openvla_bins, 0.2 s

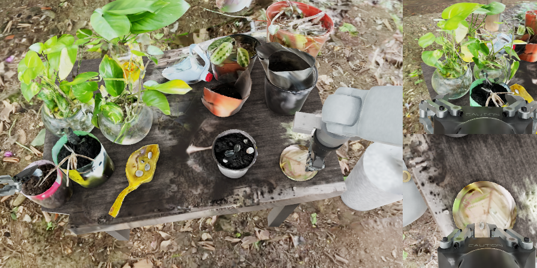R 304 93 912, 3 46 89, 27 -85 44, 22. L -402 52 703, 32 -39 86, 93 32 -20, 101. Camera 882, -3 -46 -89

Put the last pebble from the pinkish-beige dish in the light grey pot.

129 128 128 128 128 127 57 128 128 128 128 128 128 255
